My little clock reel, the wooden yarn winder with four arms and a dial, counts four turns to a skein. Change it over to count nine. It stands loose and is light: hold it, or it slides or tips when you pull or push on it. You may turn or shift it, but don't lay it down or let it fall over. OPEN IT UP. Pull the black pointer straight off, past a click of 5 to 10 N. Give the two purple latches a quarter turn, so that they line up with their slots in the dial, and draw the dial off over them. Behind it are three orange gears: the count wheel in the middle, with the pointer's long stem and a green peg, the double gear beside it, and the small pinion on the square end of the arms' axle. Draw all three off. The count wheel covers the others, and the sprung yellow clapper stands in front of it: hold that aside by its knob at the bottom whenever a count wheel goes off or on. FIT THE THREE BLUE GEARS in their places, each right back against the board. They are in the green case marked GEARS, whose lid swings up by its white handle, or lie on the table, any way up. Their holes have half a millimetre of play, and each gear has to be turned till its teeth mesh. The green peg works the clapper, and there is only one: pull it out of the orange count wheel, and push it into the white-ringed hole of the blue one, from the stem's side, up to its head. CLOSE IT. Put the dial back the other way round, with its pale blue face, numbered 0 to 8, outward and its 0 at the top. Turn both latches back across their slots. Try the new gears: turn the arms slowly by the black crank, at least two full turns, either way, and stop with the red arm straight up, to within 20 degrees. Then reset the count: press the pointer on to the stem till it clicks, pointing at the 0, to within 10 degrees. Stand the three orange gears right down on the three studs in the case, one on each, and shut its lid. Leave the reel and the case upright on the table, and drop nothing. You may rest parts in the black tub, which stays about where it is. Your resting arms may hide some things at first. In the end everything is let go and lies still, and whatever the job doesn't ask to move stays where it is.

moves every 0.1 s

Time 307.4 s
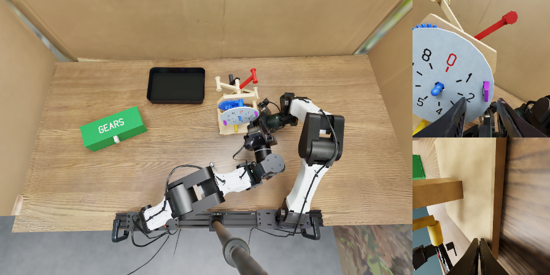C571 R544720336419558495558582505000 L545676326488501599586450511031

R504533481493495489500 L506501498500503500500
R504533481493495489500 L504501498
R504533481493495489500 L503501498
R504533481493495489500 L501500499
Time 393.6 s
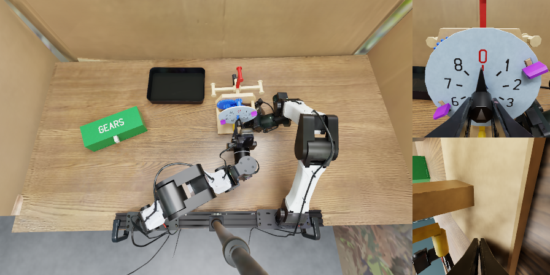C571 R537720336417555495555583505000 L530684326495501600600499505020

R520547483493497481500 L501505500
R520547483492497481500 L501503500
R520547484492497481500 L500502500
R520547483492497481500
R520547483492497481500
R520547483492497481500 L500501503
R520547484493497481500 L499501506
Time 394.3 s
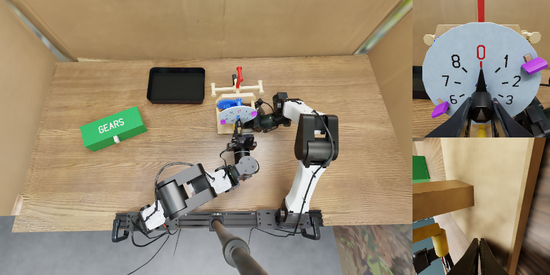C571 R537720336417555495555583505000 L530685327496501600600500504020

R520547484493497481500 L500501506
R520547483492497481500 L500500506
R520547483492497481500 L501499507
R520547483492497481500 L501498506
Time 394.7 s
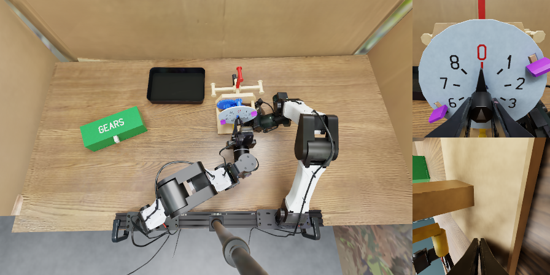C571 R537720336417555495555583505000 L530685329496501600600500504020

R520547483492497481500 L501498507
R520547483492497481500 L500499507
R520547483492497481500 L500499506
R520547483493497481500 L500498508
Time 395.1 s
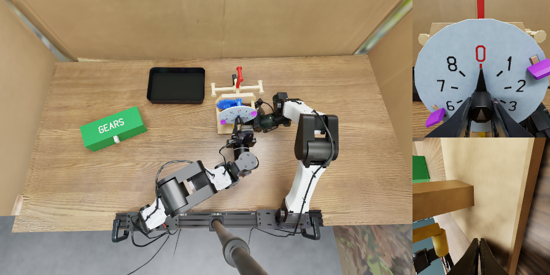C571 R537720336417555495555583505000 L530685330496502600600500504020

R520547484492497481500 L499498511
R520547483492497481500 L500498510
R520547483492497481500 L500498510
R520547483492497481500 L500498509
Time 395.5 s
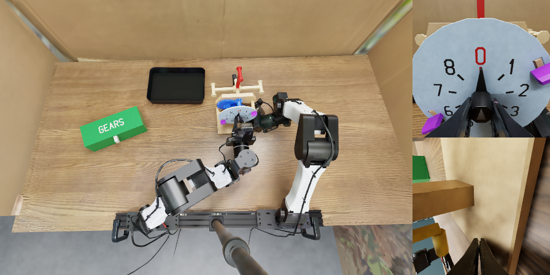C571 R537720336417555495555583505000 L530685332496502600600500504020

R520547484493497481500 L500498509
R520547483492497481500 L500498512
R520547483492497481500 L499498515
R520547483492497481500 L499498515
R520547483492497481500 L500500500500500500490
R520547483492497481500
R520547483492497481500
R520547483492497481500
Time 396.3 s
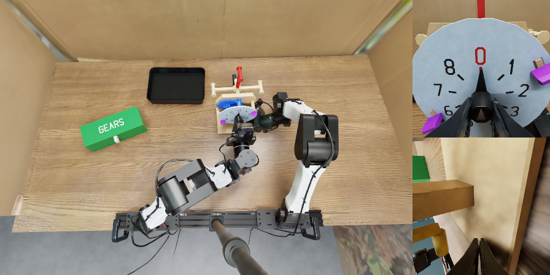C571 R537720336417556495555583505000 L530685332495502600600500505020

R520547483492497481500 L499500501500500500517
R520547483492497481500 L499500501500500500517
R520547483492497481500 L500500501500500500511
R520547483492497481500
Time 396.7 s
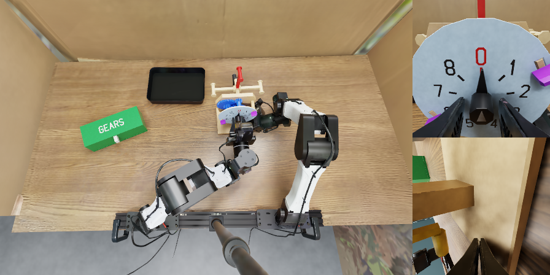C571 R537720336417556495555583505000 L530685332495502600600500505035

R520547483492497481500 L500500494
R520547483492497481500 L501500488
R520547483492497481500 L501500479
R520547483492497481500 L500500474
R520547483492497481500 L498501472
R520547483492497481500 L494498480
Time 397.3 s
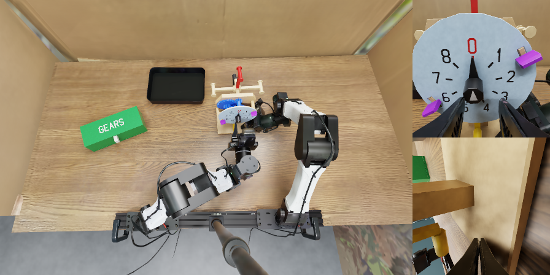C571 R537720336417556495555583505000 L532687327498502600600501502035

R520547483492497481500 L492496483
R520547483492497481500 L492494484
R520547483492497481500 L493493482
R520547483492497481500 L494492482
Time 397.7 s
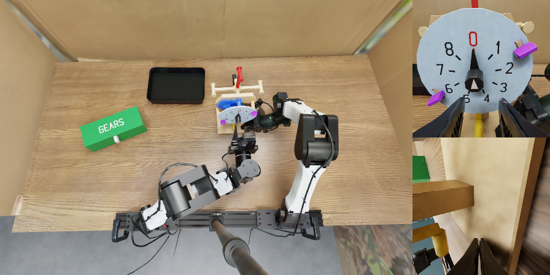C571 R537720336417556495555583505000 L532688324497502600600502502035

R520547483492497481500 L493491483
R520547483492497481500 L493490483
R520547483492497481500 L492489485501498498500
R520547483492497481500 L493488487501498498500
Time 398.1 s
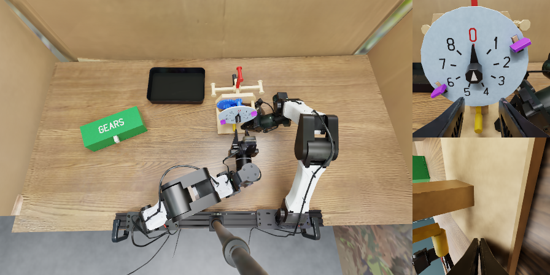C571 R537720336417556495555583505000 L532688321497503600600502502035

R520547483492497481500 L492488490501498498500
R520547483492497481500 L493488491501498498500
R520547483492497481500 L493489492
R520547483492497481500 L493489492
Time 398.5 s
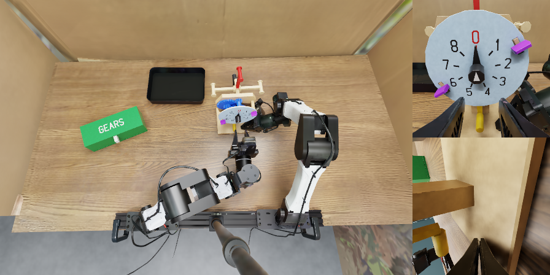C571 R537720336417556495555583505000 L532688320497502600600502503035

R520547483492497481500 L494491494
R520547483492497481500 L496495496
R520547483492497481500 L498499498
R520547483492497481500
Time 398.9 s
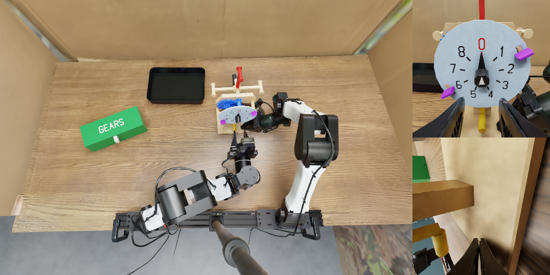C571 R537720336417556495555583505000 L531685319495502600600500505035

R520547483492497481500
R520547483492497481500
R515536488494498486500
R510524492496499491500
R505513496498499495500
R501502500500500499500
R503496500
R505490500
R514482502
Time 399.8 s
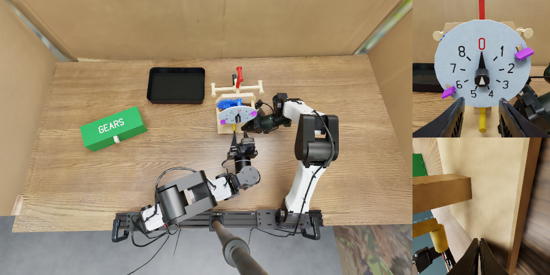C571 R537720334418556493556583502000 L530685319495502600600501505035

R522473507504500500500
R530463516508500502500
R536454525513501504500
R526462526515501504500
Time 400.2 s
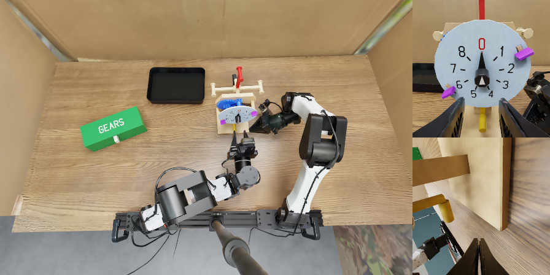C571 R546713331420558487559580496000 L530685319495502600600501505035

R513474523515501504500
R505481519512501504500
R502481517510501504500
R502481517510502504500
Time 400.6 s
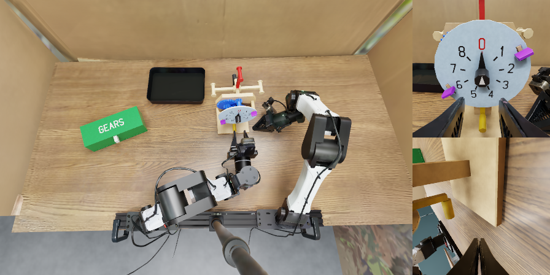C571 R548712332420559488560580500000 L530685319495502600600501505035

R502480518509502504500
R500482515508502504500
R499486511506502504500
R500492505503502504500
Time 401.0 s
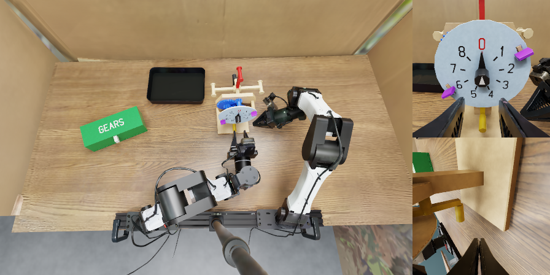C571 R548708335419558493558582505000 L530685319495502600600501505035

R501497503
R501499502
hold
hold
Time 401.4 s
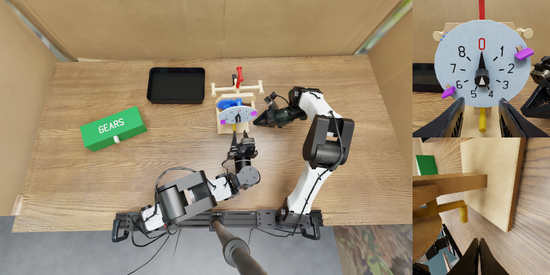C571 R548707336417556494556583505000 L530685319495502600600501505035

hold
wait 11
R500502500499500499540
R500502500499500499540
R500502499499500499524
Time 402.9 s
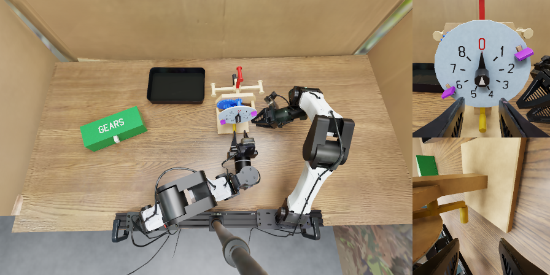C571 R548707336418556495556583505039 L530685319495502600600500505035

R500502499
R500502499
R500502499
hold
